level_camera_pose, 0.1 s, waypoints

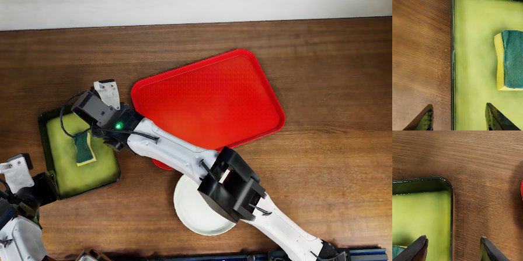R -246 800 366, -35 74 57, 93 21 30, 42. L -389 806 188, -10 74 66, 93 -17 33, 43. Camera 889, 0 93 37, 100 0 0
R438700342465574557593521530042 L403702297490574566593483533043

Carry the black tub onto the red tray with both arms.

R437704341467575558593515533042 L403702297490574566593483533042
